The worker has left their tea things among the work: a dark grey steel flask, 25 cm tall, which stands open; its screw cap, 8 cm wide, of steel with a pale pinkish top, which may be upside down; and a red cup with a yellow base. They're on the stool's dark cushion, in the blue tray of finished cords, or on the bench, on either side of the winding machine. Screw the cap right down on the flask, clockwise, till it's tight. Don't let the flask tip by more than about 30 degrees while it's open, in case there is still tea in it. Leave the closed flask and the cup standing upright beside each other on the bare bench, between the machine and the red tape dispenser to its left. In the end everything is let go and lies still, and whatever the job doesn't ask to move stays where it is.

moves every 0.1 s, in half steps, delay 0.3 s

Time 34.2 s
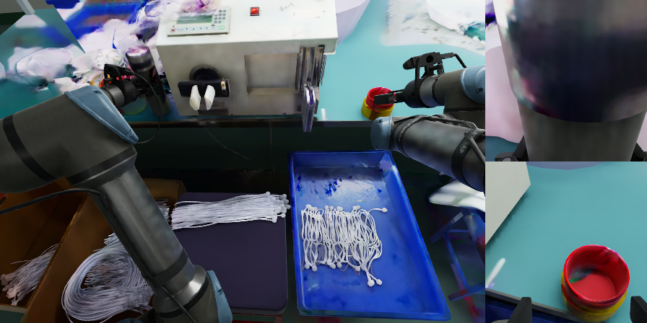C552 R598647417485567573598500520087 L404646459538534586591500459078

L502506500
L502506500
L502506500
L502506500500500498514
L502506500500500498510
L502506500500500498510
L502506500498500500508
hold
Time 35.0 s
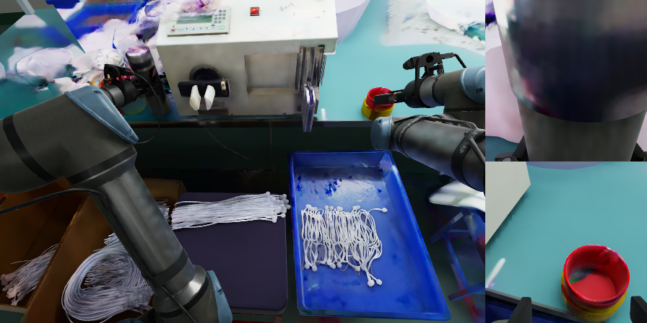C552 R598647417485567573598500520087 L404646459538534586591500459080

hold
L502496502
L502496502
hold
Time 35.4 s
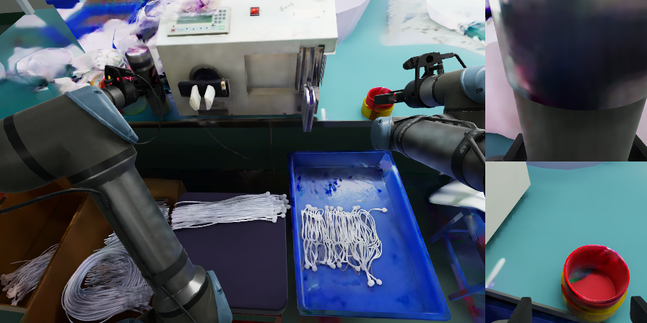C552 R598647417485567573598500520087 L404647459538535586591500460088

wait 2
R489514516500500500460 L488490476
R475528533500500500460 L477480449
R469536544500500500460 L460466407
R471536545500500500473 L450458387
R480532540500500500489 L460458363494500501500
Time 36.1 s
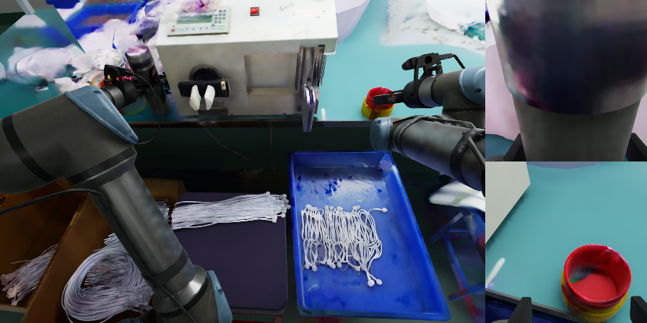C552 R596650420485567573598500520070 L402645455538534586591500459088

R488528537 L477466354490502504500
R493524532 L496474346487502506500
R493524532 L501478348485504507500
R493522528 L505480353485504507500
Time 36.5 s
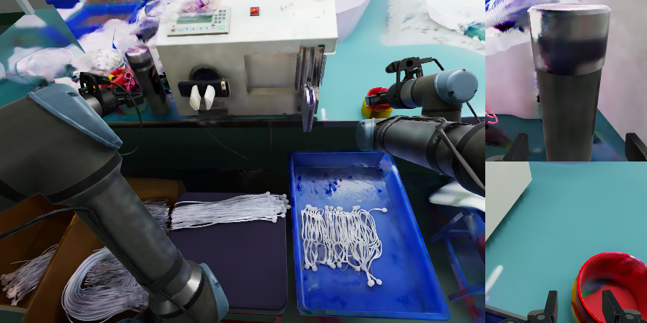C552 R592657427486567573598500520043 L396638432538538584591499459088

R494520525 L505480359485504507500
R497510517 L504486392489502506500
R499502508 L503490420493500505500
R500496502 L500498462
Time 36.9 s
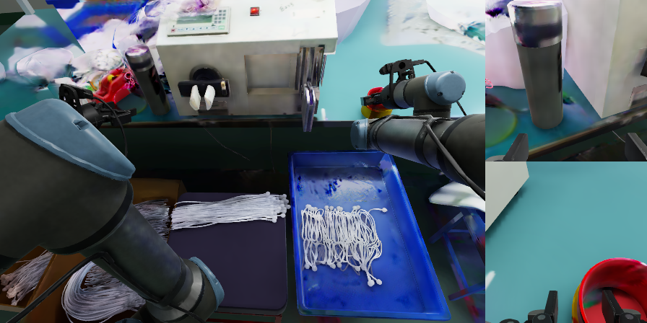C552 R591661432485567573598500520043 L397634404539547579590499457088

L499500484
R500498500500500500460 L498504498
R500498500500500500460 L498504500
R500498500500500500460
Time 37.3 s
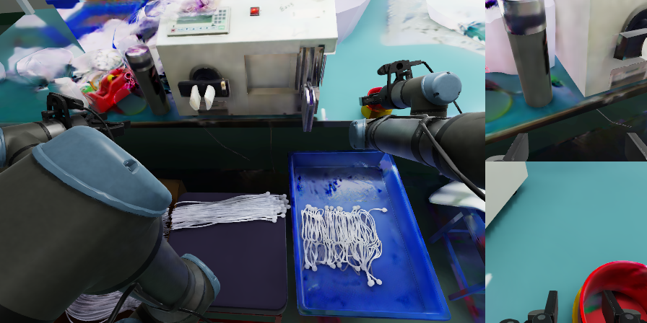C552 R591662433485567573598500520043 L397632394538550578590500457088

R500498500500500500473
R500498500500500500488
R500498500500500500488
R500498502500500500488
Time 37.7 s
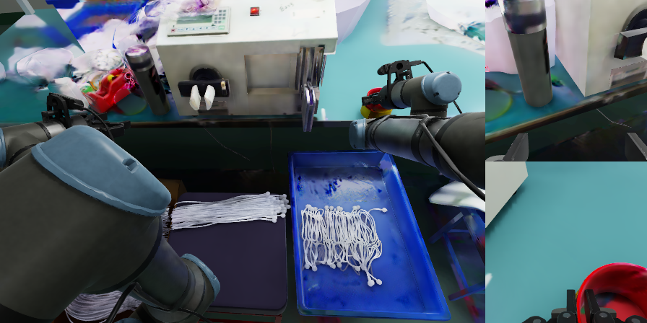C552 R591662433485567573598500520011 L397632395538550578590500457088

hold
hold
hold
hold
hold
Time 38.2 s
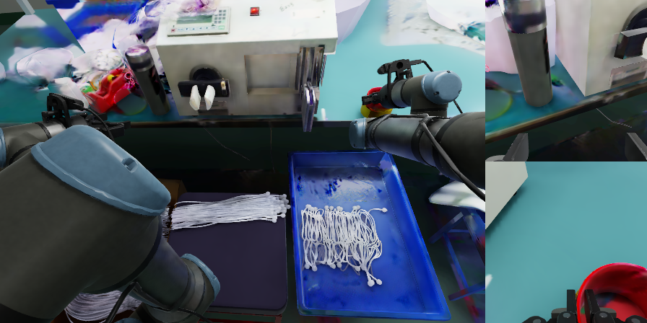C552 R591661433485567573598500520011 L397632395538550578590500457088

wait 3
L500502500500500500460
L500504500500500500460
L502506500500500498460
L502506500500500498460
L502504502500500500460
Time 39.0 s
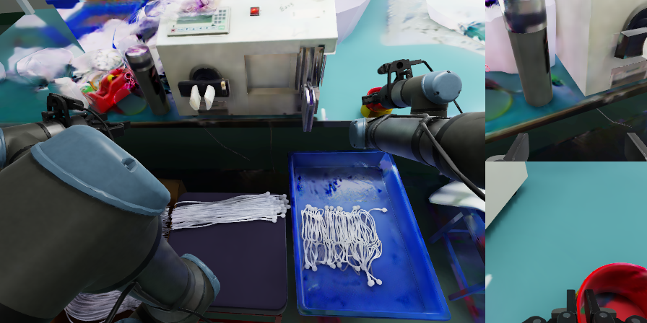C552 R591661433485567573598500520011 L397633395538550578590500457070

L500504502500500500460
L500506502500500500466
L502506502500502500482
L502504502500502500493
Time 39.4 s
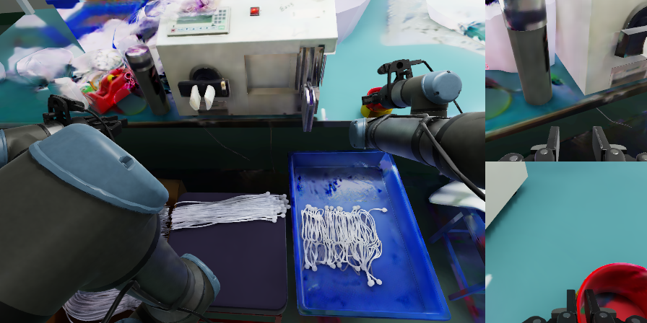C552 R591662433485567573598500520011 L397633395537550578590500457019

L502504502
L502504502
L502504502
L504504501
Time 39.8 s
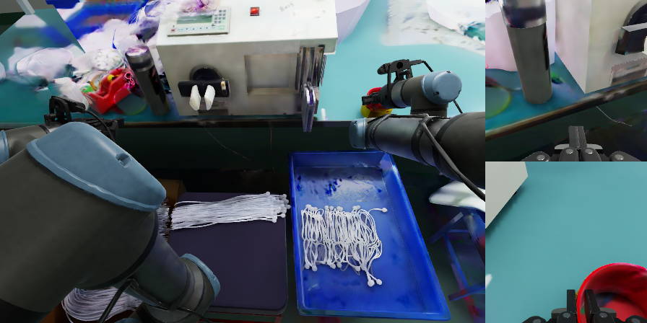C552 R591662433485567573598500520011 L397635395538550578590499456000

L504504501
L504504501
L502504502
L502506502
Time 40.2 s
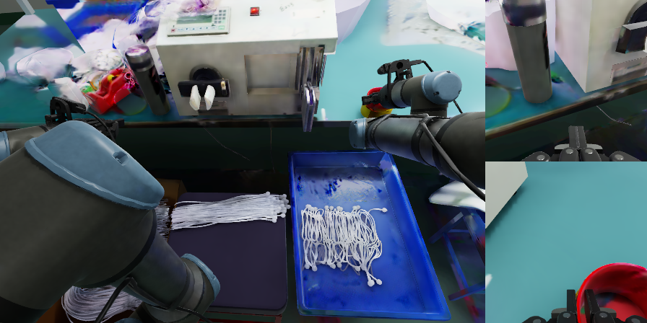C552 R591662433485567573598500520011 L397636395538550578590499456000

L502506502
L504506501
L504504501
L504502501
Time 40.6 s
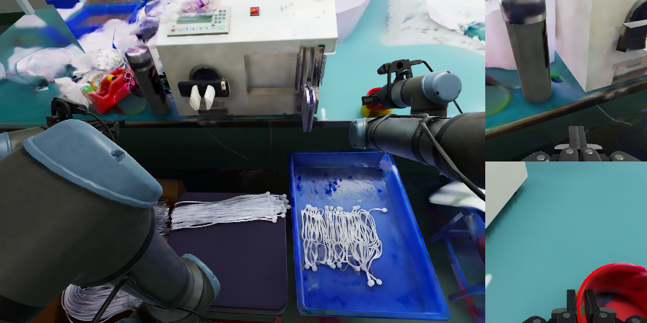C552 R591662433485567573598500520011 L397637395538550578590499456000

hold
hold
hold
L502502502
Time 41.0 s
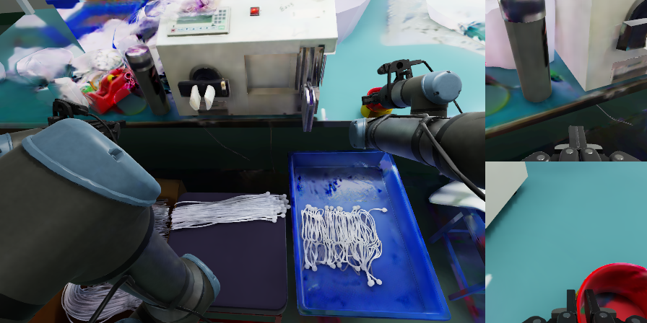C552 R591662433485567573598500520011 L397637395538550578590499456000

L502504502
L500506502
L500506500
L500506500
L502506500
L500506502
L500506502
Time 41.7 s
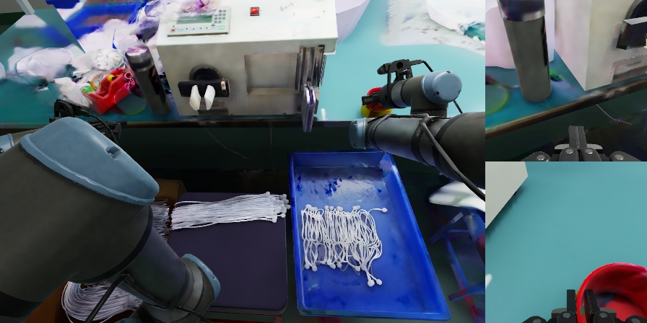C552 R591662433485567573598500520011 L397638395538550578590499456000

L500506502
L502504500
L502506500
L500506502
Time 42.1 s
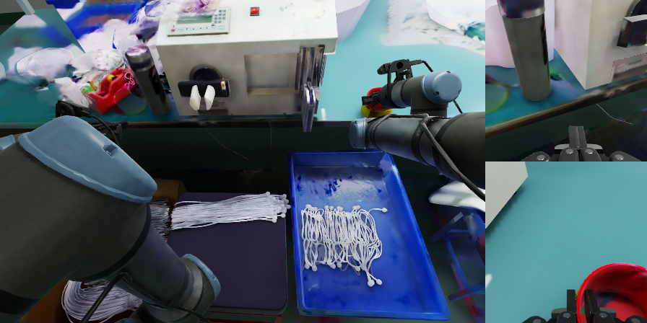C552 R591662433485567573598500520011 L397639396538550578590499456000

L500506502
L500504502
L502504500
L502506502
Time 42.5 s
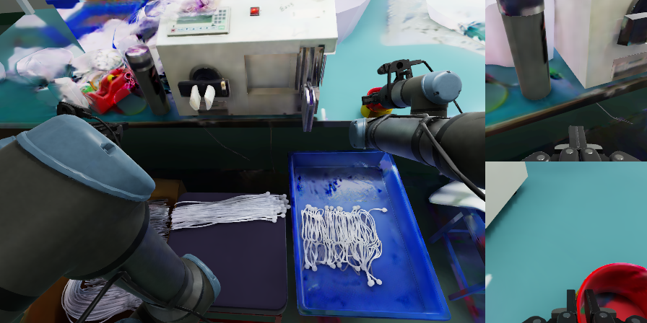C552 R591662433485567573598500520011 L398640396538550578590499456000

L502506500
L500506502
L500506500
L500506502
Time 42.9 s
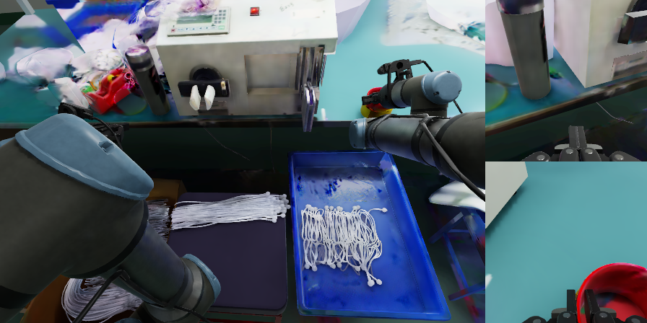C552 R591662433485567573598500520011 L398641396538550578590499456000

hold
hold
hold
hold
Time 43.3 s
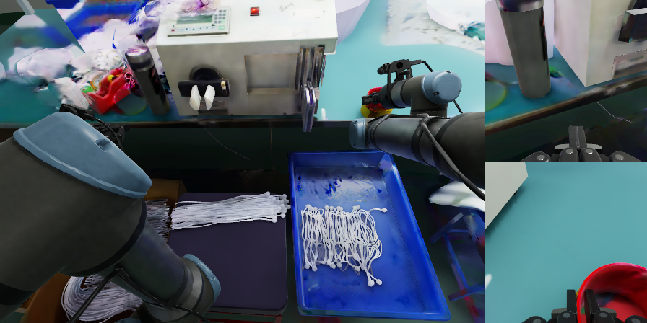C552 R591662433485567573598500520011 L398642396538550578590499456000

R494474491 L525500490498504502540
R489448482500496500490 L548498482496510503540
R461442438500484500490 L588498469495520505540
R439456403500474500490 L609498461495526505540
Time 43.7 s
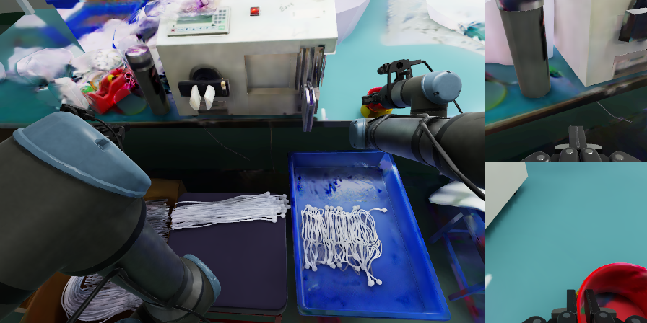C552 R591661433485567573598500520011 L399642396538550577590499456001

R422478373500468500490 L630498454495530507540
R419488370502466500490 L632496453495530507540
R415498368502462500490 L634496453493530507534
R412498373500462500490 L634496451493530507522
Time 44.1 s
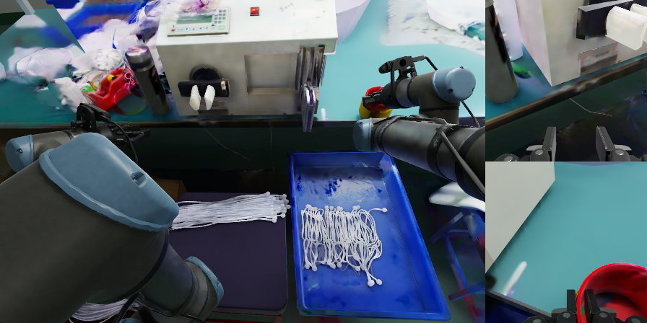C552 R582652418476567570595500533011 L417642389548554569582500443054

R403502381500458500490 L634498451493532507508
R395504386500454500490 L634498451493532507500
R386504400500448500490 L634498451493532507500
R381502409500446500490 L632496453493530507500
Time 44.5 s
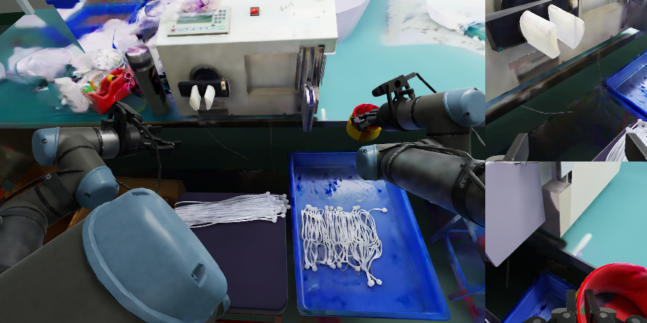C552 R566653394460567562584500555011 L442642380558560556569501428088

R373504422500442500490 L626496454495528507500
R370504429500440502490 L619496458495528507500
R368506437500438500490 L590496467497522505500
R368504441500438500490 L565496477496516503500
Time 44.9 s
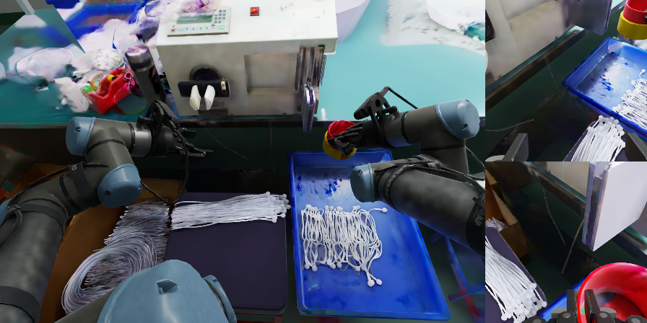C552 R544653377441567545560500580011 L467642371564565541554500416088

R367506445500438500490 L529498491498506500500
R367504447500436500490 L512498498
R370504451500438500490
R375504454500440500490
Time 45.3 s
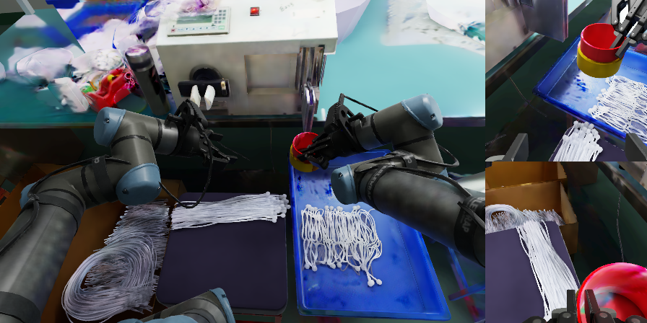C552 R519655365428567518524500597011 L481641366567567532544499410088

R405504465500456500490
R431502475500468500490
R470502489500484500490
R485500494500492502490
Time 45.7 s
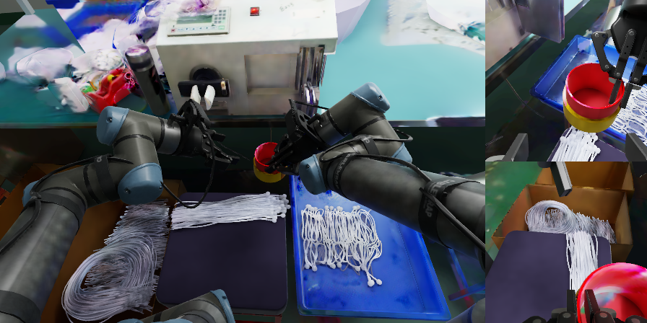C552 R497655357427567490487500599011 L480641366567567532544499410088

hold
hold
hold
hold
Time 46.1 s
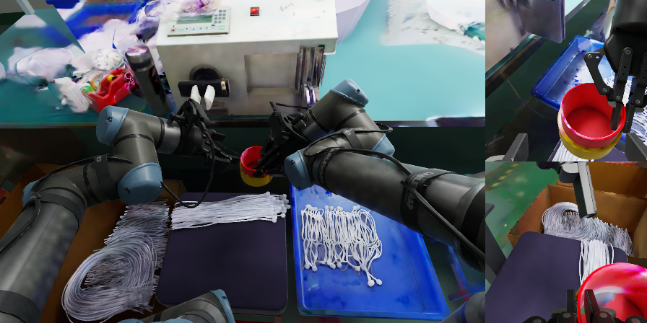C552 R493655356427567485480499598011 L480641367567567532544499410088

L511512514500500500460
L521524531500500500460
L533536537500500500460
L534538533500500502474
